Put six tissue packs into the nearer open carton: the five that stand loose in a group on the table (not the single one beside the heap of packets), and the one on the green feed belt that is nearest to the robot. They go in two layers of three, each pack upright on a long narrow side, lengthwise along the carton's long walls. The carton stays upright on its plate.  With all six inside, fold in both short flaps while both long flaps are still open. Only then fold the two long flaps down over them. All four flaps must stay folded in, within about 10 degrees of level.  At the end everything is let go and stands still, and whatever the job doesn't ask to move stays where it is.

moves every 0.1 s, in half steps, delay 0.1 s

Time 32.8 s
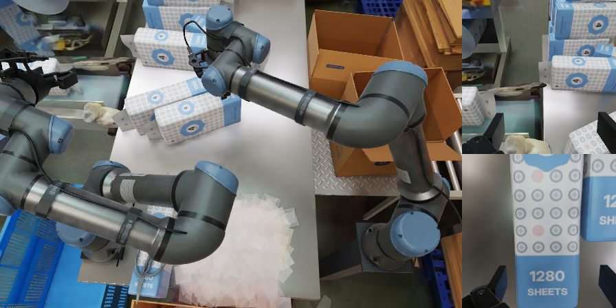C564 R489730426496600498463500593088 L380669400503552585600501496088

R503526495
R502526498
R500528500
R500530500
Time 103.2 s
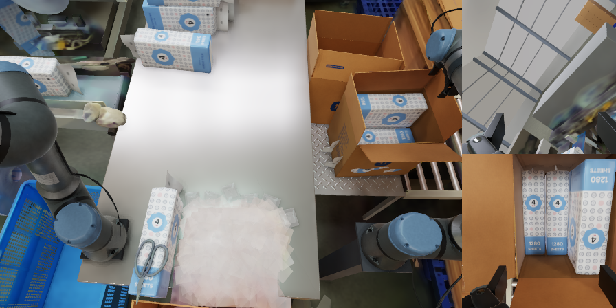C564 R668710413500600500497500600088 L305514364454489588544583533088

L483440426490492531500
L489452435489494527500
L494464442488494523500
L498476451490496520500
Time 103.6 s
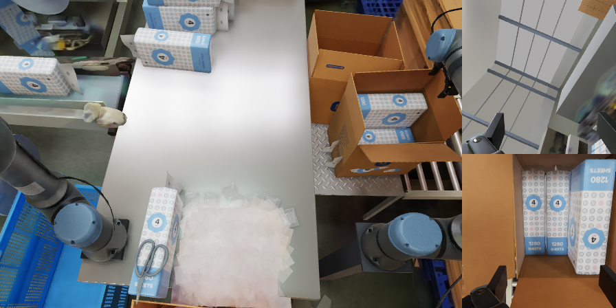C564 R668710413500600500497500600088 L302503351452486587526592529088

L500484461491496516500
L501490473494498511500
L501494484495498507500
L500498492
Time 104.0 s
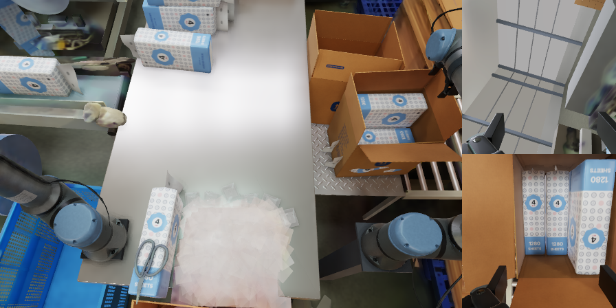C564 R668710413500600500497500600088 L302500344452486587517595525088

hold
hold
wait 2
L513498514498500502500
L549492553490500510500
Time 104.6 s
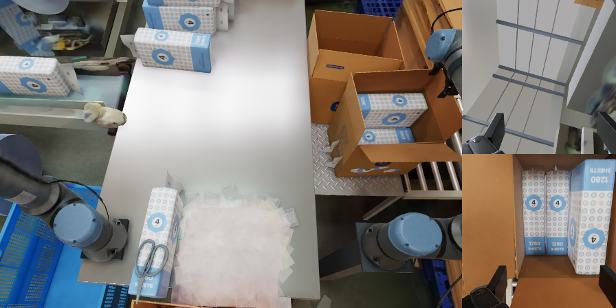C564 R668710413500600500497500600088 L302499344452486586515596524088

L603488618476500523500
L651498694460500537500
L672534767446502544500
L612536692461502528500
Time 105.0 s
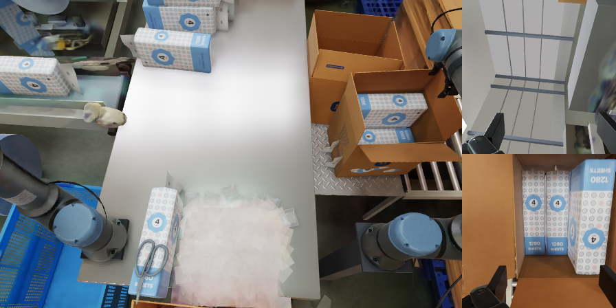C564 R668710413500600500497500600088 L322499368454493588500600507088

L599580731453504528500
L585644789438504529500
L570634759444502526500
L530692763438504518500
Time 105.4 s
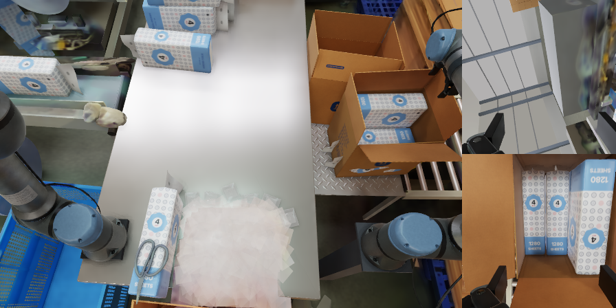C564 R668710413500600500497500600088 L341516415455515588480594474088

L484778787425506513500
L479750751435504511500
L436796711435504501500
L455674611463502497500
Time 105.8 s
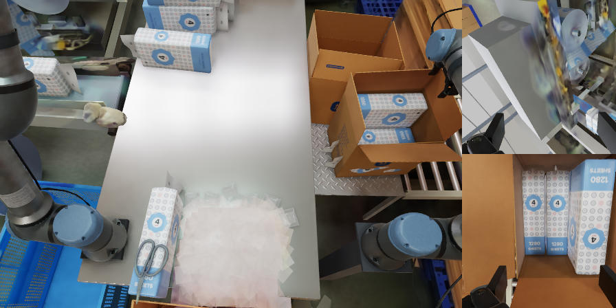C564 R668710413500600500497500600088 L340558460455545577472575440088

L395832660433502491500
L438692580464502493500
L377848600437500482500
L431694544467500486500
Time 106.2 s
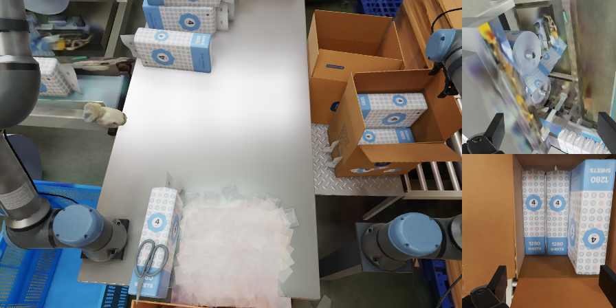C564 R668710413500600500497500600088 L326606483459570558474553419088

L371840538442498473500
L431690512470500484500
L379822488449496469500
L389822453454494464500
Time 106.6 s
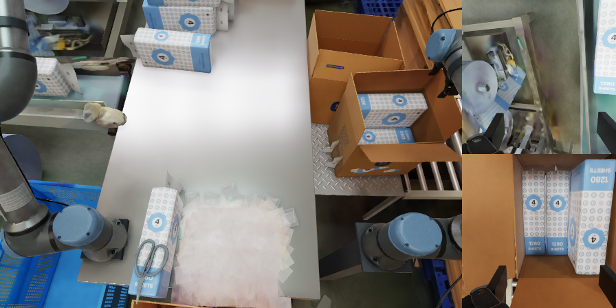C564 R668710413500600500497500600088 L308654488469588536481531407088

L400780451459492467500
L428732437467492470500
L440710426471492469500
L447684431474494475500
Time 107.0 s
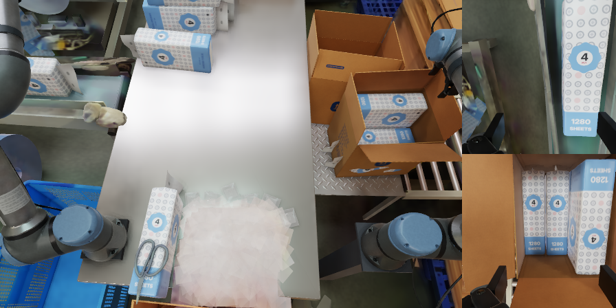C564 R668710413500600500497500600088 L291702479487599512489510401088

L471620447484494481500
L483576467490496490500
L486564470492496489500
L496518493
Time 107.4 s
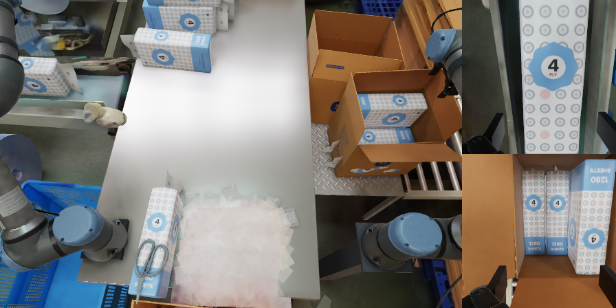C564 R668710413500600500497500600088 L285726469500600500494500400088

L500504500
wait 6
L500512498
L499524496
L499534496
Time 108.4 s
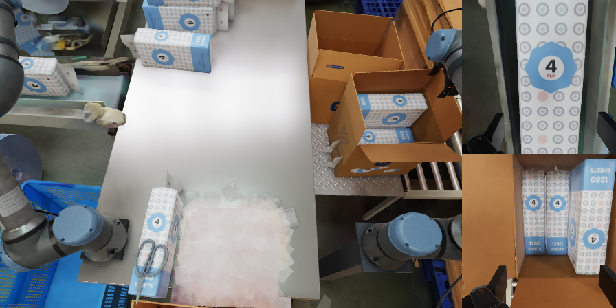C564 R668710413500600500497500600088 L285728468500600500494500400088

L499530496
L497528496500502500500
L497532496
L498534498
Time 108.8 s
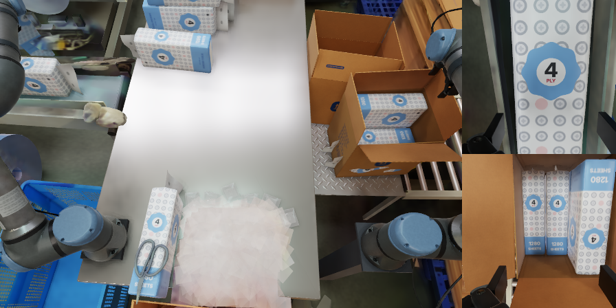C564 R668710413500600500497500600088 L285734468500600500493500400088

L500532498
L500530498
L500528498
L500530498
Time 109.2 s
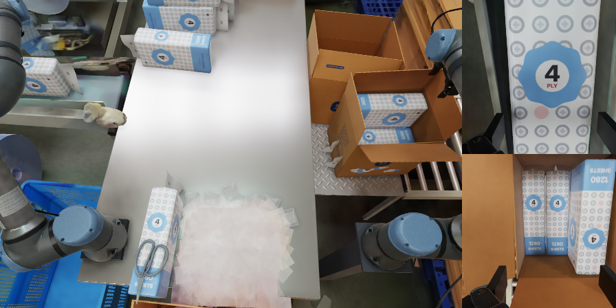C564 R668710413500600500497500600088 L285739467500600500493500400088

L500526498
L498522498
L498516500
L498514498
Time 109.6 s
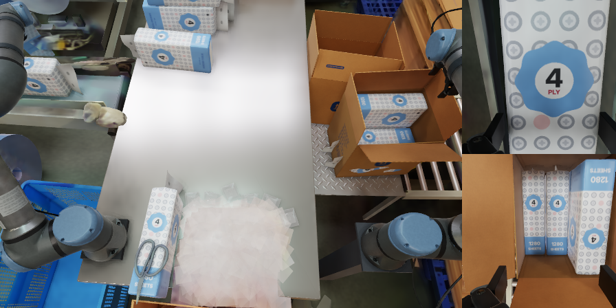C564 R668710413500600500497500600088 L284743467500600500493500400088

L500510498
L500506498
L500502498500500500460
L500502498500500500460
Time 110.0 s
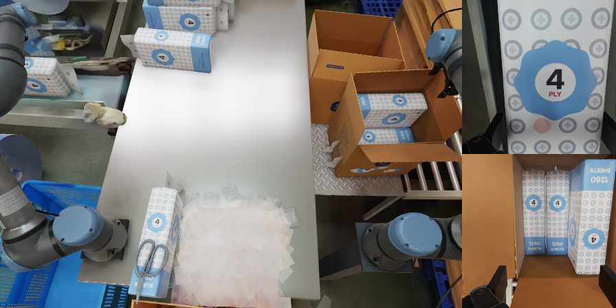C564 R668710413500600500497500600088 L284745467500600500493500400088

L500502498500500500460
L500500500500500500460
L502498498500500500460
L500498498500500500460
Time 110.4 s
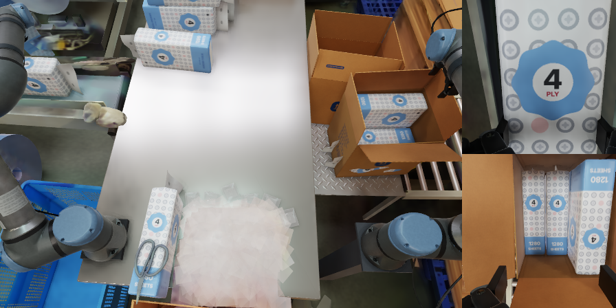C564 R668710413500600500497500600088 L284744467500600500493500400074

L500498498500500500460
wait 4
L500486498
L500474500
L500470500
